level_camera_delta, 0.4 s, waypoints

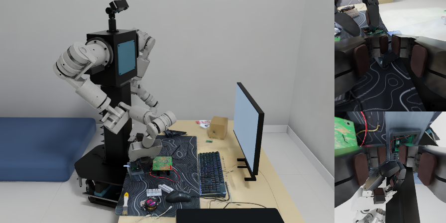R -156 899 1595, -21 75 63, -96 -2 -28, 37. L -201 904 1657, -27 46 -85, -94 6 33, 21. Camera 962, 0 34 94, 100 0 0

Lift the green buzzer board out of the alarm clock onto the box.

R502500496506500502499 L499502500501500500499
